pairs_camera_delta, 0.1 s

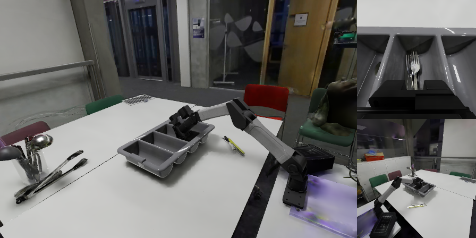R 5 139 1186, -54 51 67, 58 -35 73, 9. Camera 646, -5 -91 -41

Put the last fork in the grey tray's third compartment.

position x=-3 y=-8 z=+0 rotation rx=+0.9 ry=+0.0 rz=+0.8 grip=-9
